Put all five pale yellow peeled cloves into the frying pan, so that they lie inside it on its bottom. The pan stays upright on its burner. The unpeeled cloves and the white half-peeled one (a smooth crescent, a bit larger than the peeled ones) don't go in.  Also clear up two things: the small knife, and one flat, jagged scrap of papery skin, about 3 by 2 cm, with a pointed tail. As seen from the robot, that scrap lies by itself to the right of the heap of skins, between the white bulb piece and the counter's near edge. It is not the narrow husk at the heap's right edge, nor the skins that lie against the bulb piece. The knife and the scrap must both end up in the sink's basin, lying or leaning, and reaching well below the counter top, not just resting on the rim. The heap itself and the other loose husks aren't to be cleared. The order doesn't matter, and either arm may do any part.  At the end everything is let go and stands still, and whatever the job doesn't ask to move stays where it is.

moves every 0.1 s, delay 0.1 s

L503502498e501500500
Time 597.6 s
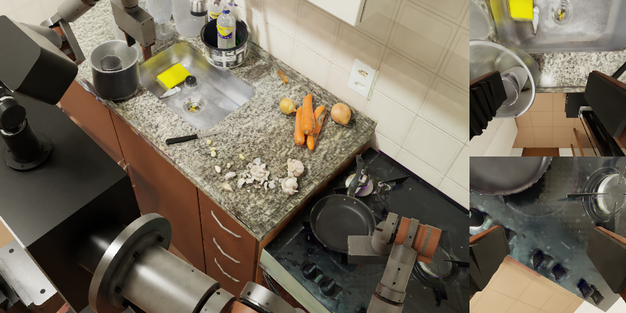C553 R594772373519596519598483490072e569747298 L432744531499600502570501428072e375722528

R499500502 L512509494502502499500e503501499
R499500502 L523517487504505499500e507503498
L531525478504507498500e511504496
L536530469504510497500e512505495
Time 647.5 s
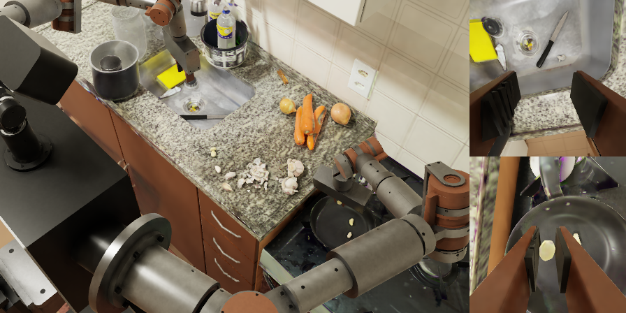C553 R580781423520594528582500443013e592675340 L466765527505600503554500416046e386693537

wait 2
R501505499
R503510497
R503512496
R502513497
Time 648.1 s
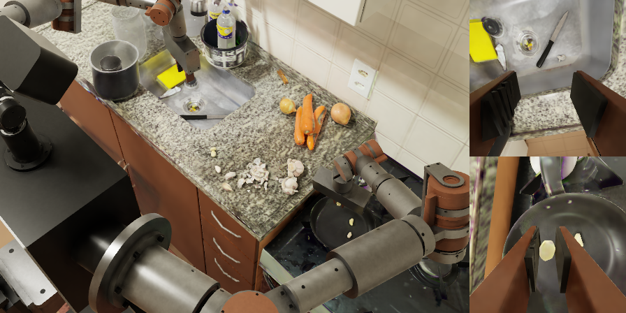C553 R580784422519594528582500443013e592676340 L466765527505600503554500416046e386693537

R501513498
R500513499
R500513499
R500513499
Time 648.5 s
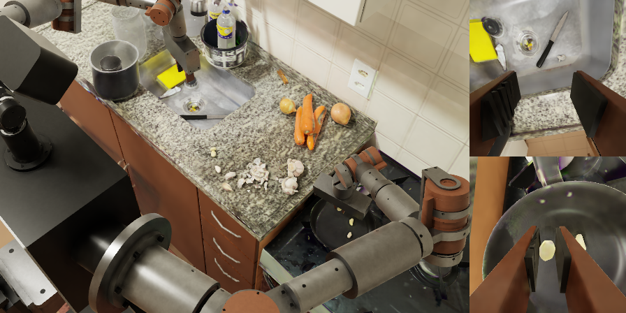C553 R581789422519594528582500443013e592679340 L466765527505600503554500416046e386693537

R500513499
R500513499
R500508499500500500514
R500504500500500500510
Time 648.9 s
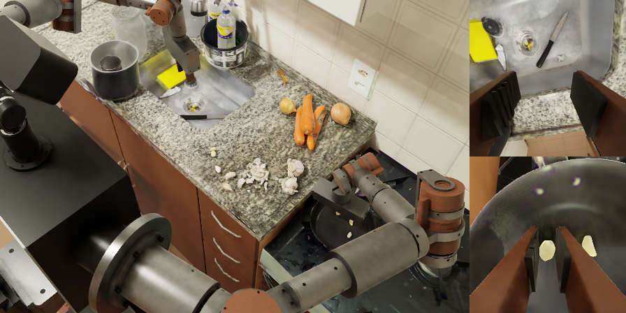C553 R581794421519594528582500443018e591682341 L466765527505600503554500416046e386693537

R500496500
R500489499
R501486501
R500486501
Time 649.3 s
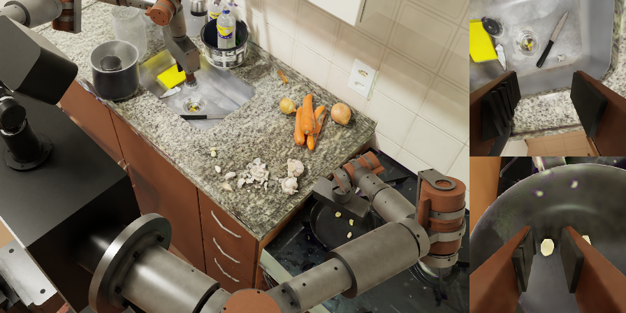C553 R581792421519594528582500443023e592681341 L466765527505600503554500416046e386693537

R500486501
R500487501
R500487501
R499486501
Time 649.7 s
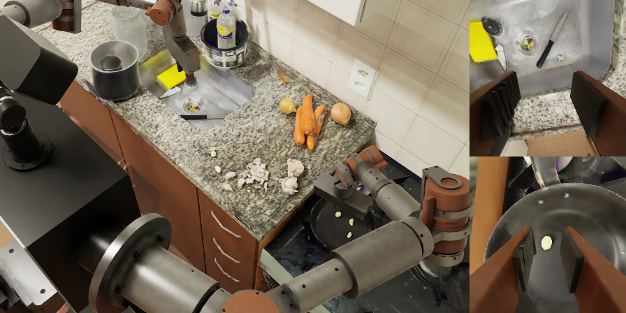C553 R581787421520594528582500443023e592677340 L466765527505600503554500416046e386693537

R499486502500500500505
R499486503500500500505
R498486503500500500507
R497487503500500500506
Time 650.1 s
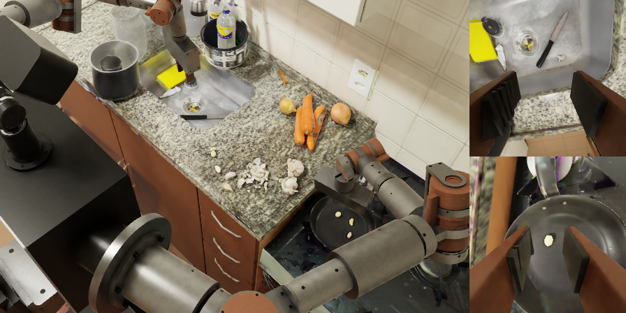C553 R580781422520594528582499443030e593674340 L466765527505600503554500416046e386693537

R498493502
R500498501
hold
hold
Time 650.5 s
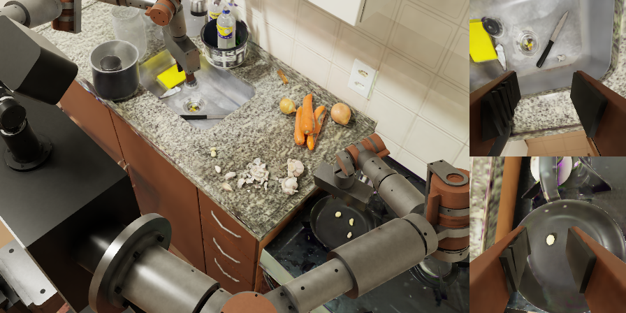C553 R580778423520594528582499443033e592673341 L466765527505600503554500416046e386693537

R496500505500498499500e498502504
R486499519501494498500e493509514
R473498537501489496500e485517525
R458498549500484495500e477526536
R442498556501481496500e468533541
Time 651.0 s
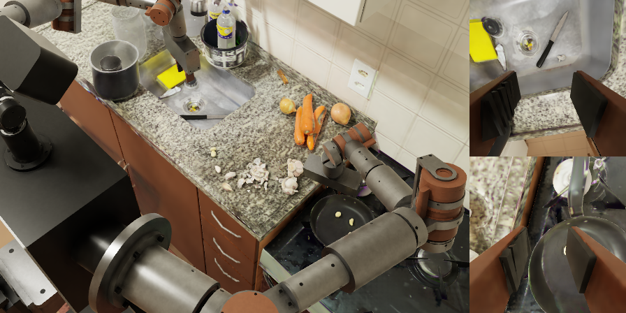C553 R572777434521593531589495455033e587678348 L466765527505600503554500416046e386693537

R430499557501481497500e459538544
R420500552499482498500e450542544
R413502543497482499500e443543541
R411504532496484502500e438541535
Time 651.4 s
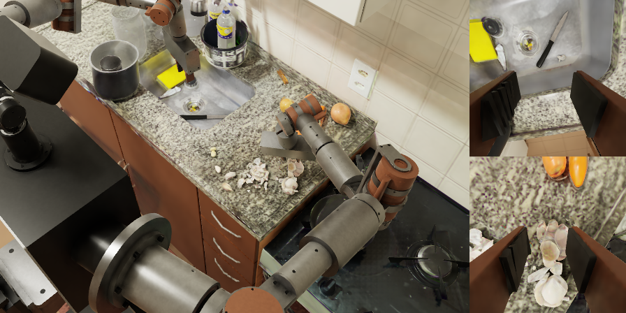C553 R542776457516592536598489482033e569694365 L466765527505600503554500416046e386693537

R413506520494486504500e437537527
R418507508492487505500e437531521
R425507499492489506500e443525515
R437507493492491506500e451518510
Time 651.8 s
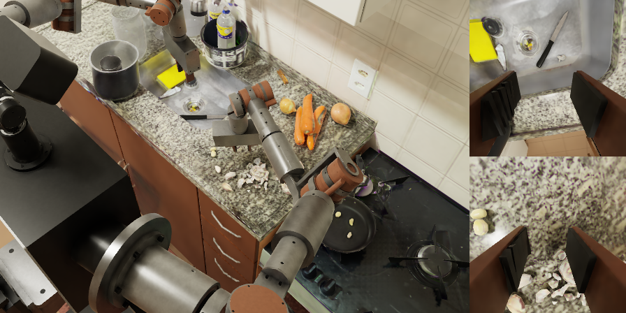C553 R507778465505596529600493505033e544708377 L466765527505600503554500416046e386693537

R453506492493493505500e463512506
R471504494496496503500e477507503
R489501497e492503501
R498500500
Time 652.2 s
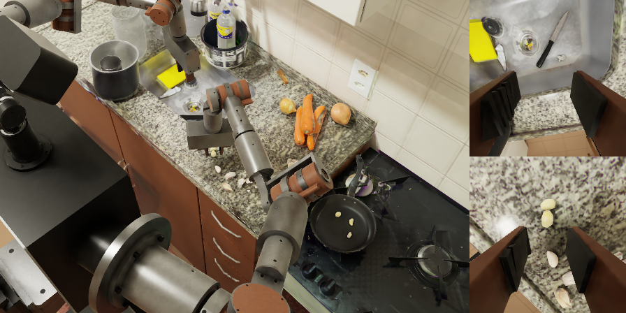C553 R490780462497598521599500514033e529713379 L466765527505600503554500416046e386693537

hold
hold
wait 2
R499504504500498500500
R498507509500496500500
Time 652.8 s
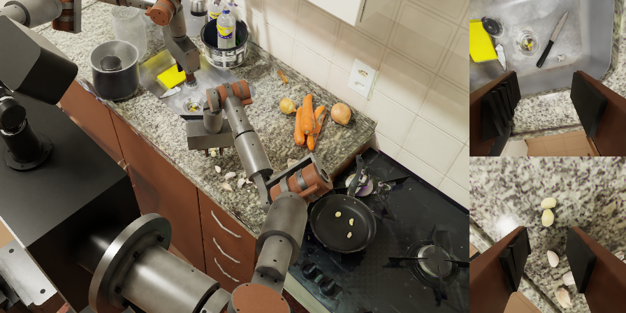C553 R490780462497598520599500514033e529713380 L466765527505600503554500416046e386693537

R498509509500496500500
R498510507500496500500
R499512504
R499513502
